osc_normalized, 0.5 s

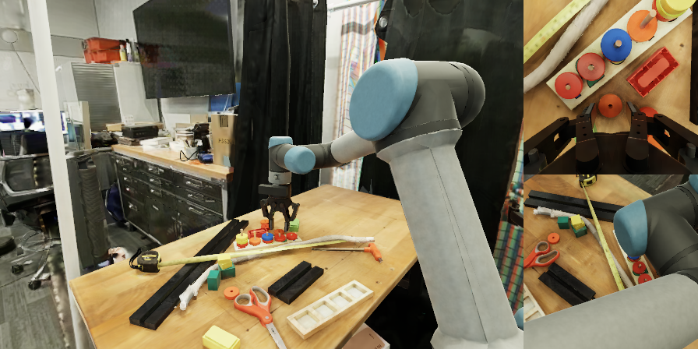R 654 -127 30, -2 5 -100, 92 39 0, 43. Camera 80 514 437, 69 -68 -25, -70 -71 -2

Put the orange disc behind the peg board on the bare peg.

[0.002, 0.002, -0.001, 0.000, 0.000, 0.000, -0.01]
